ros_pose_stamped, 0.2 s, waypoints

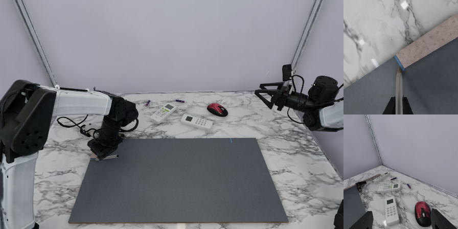R 453 -301 211, 60 80 1, 79 -59 -19, 67. L 311 277 46, 3 39 -92, 81 -54 -21, 7. Camera -186 36 656, 76 -2 -65, -3 -100 -1
right_pose: {position: {x: 0.4532, y: -0.3005, z: 0.2110}, orientation: {x: -0.658, y: -0.253, z: -0.602, w: 0.376}}
right_gripper: {position: 0.0674}
left_pose: {position: {x: 0.3111, y: 0.2767, z: 0.0458}, orientation: {x: -0.872, y: -0.445, z: -0.105, w: 0.173}}
left_gripper: {position: 0.0073}

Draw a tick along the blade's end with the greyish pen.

right_gripper: {position: 0.0679}
left_pose: {position: {x: 0.3105, y: 0.2651, z: 0.0455}, orientation: {x: -0.887, y: -0.423, z: -0.097, w: 0.157}}
left_gripper: {position: 0.0000}
